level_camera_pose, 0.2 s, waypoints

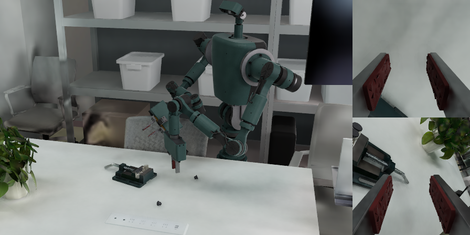R -128 699 1725, -77 42 -49, -60 -73 32, 32. L -2 804 1576, 4 100 3, 37 1 -93, 31. Camera 870, 0 34 94, 100 0 0
R468675681423542451440427532032 L499701644504600503537501407031

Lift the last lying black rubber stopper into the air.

R468675681423542451440427532031 L512705649510599502517500402031
